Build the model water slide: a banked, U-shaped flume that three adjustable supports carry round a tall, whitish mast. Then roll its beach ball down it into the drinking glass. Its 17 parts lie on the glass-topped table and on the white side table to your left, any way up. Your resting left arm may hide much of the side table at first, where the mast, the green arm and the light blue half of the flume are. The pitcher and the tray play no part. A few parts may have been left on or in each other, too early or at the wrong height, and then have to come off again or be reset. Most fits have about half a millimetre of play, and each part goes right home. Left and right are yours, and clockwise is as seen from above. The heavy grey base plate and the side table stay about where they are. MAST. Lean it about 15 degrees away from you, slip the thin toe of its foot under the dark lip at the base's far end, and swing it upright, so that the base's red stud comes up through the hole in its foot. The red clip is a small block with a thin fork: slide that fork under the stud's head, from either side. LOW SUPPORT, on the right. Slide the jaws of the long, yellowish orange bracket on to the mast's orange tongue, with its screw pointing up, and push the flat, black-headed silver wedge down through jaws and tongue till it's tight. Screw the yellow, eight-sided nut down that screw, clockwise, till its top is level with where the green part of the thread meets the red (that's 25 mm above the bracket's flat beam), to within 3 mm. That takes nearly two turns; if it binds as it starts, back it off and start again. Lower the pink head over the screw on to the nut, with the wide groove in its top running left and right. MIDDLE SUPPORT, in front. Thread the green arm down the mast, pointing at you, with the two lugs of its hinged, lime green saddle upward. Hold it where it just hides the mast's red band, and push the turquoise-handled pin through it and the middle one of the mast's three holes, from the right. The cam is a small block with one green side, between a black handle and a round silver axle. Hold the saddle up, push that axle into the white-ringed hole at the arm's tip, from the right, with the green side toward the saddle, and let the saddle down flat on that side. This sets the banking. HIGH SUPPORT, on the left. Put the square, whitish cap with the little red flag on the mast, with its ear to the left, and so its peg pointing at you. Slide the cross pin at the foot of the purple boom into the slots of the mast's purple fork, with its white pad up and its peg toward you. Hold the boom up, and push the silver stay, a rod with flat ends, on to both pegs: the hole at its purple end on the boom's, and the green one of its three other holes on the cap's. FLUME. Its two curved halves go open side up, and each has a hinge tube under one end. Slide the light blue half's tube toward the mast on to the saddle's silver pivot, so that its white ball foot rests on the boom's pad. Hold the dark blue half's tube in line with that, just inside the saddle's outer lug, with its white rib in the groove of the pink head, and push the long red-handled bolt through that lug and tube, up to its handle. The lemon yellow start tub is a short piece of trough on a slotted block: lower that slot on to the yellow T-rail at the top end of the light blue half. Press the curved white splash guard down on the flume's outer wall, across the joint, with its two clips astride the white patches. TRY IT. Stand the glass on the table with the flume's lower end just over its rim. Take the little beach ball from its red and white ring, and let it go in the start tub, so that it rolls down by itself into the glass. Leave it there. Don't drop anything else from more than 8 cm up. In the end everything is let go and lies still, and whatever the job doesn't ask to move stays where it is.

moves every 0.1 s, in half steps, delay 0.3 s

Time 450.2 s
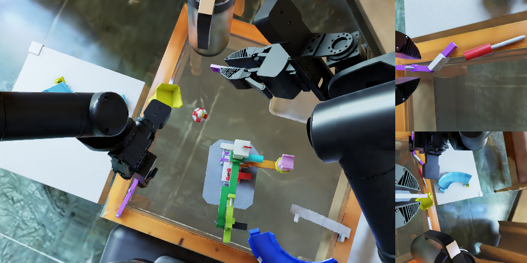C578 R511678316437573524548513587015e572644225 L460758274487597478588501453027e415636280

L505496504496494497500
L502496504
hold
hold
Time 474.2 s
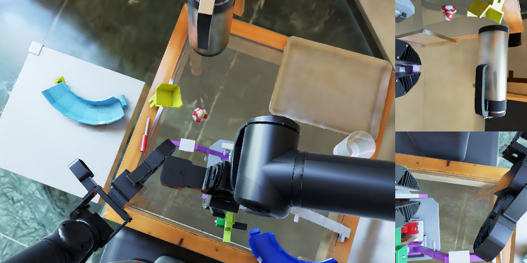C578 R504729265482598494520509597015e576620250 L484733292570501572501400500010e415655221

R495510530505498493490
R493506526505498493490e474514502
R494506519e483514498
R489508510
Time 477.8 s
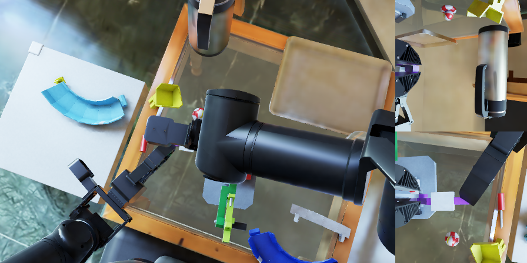C578 R504734287495600501518500598015e560623255 L484733292570501572501400500010e415655221

hold
R499500503502500499518 L502500499500500500516
R501500502502500499518 L502500499500500500516
R501500502500500500515 L502500499500500500514
R499500498500500500506 L500500500500500500506
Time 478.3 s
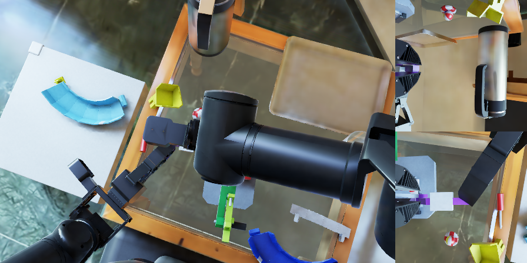C578 R503734287495600501517500598015e560624254 L484733292570501572501400500010e415655221

hold
hold
hold
hold
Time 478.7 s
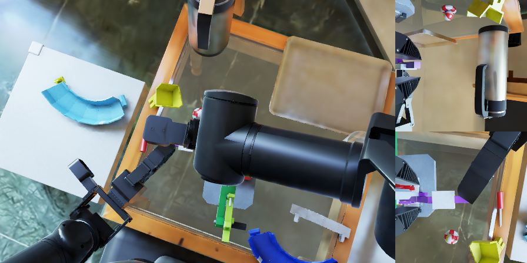C578 R503734288495600502517499598031e560624254 L484733292570501572501400500025e415655221

R501474497
R502448499
R497432515504496503500
R493436522507494505500
R496454518505494504500
R494468519505494506500
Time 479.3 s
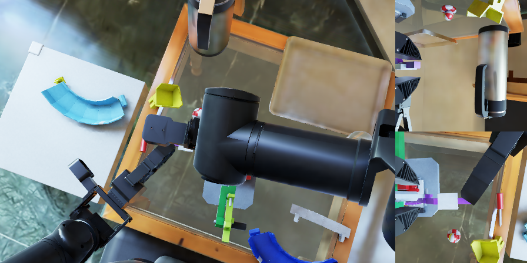C578 R504727288496600502517499599031e562622255 L484733292570501572501400500025e415655221

R491474522507494505500
R495478521506494504500
R493480517506494504500
R497486513505496504500 Le492500511
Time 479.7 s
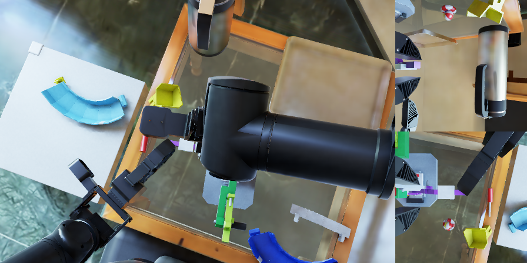C578 R502718292492599506513495599031e566617256 L484733292570501572501400500025e415655221

R498488510504496503500 Le492498511
R501490511503496501500
R497490511504496503500
R498490510
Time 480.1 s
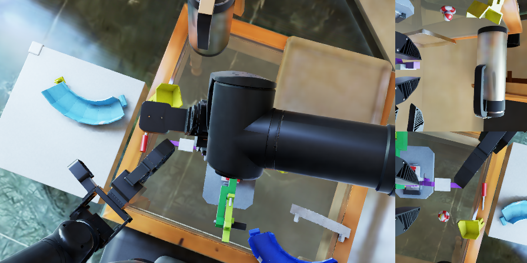C578 R501715295488599510510491599031e568615257 L484733292570501572501400500025e414655222

R499492507503498501500
R499494503e506506495
Re504508495
R498500496
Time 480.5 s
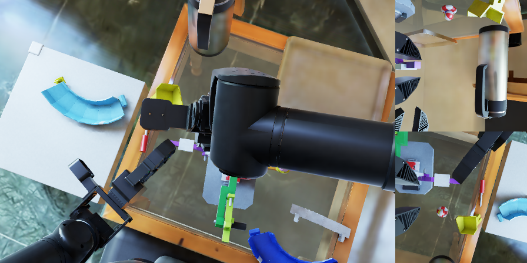C578 R501713297487598512508489599031e569613257 L484733292570501571501400500025e414655222

hold
R498500501e502502499
R496500506500500504500e504508494
R494500514499502507500e507516487
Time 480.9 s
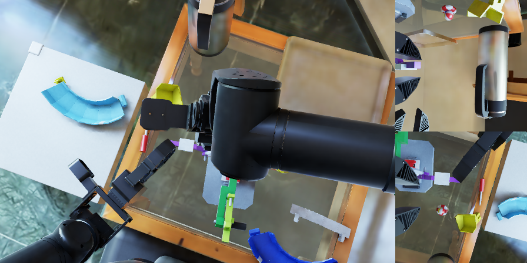C578 R501712298487598513507488599031e570614257 L484733292570501572501400500025e414655222

R499502521499504507500e509524482
R502502526500502509500e510530477
R512504528498504510500e514536470
R525508527498506505500e514538466
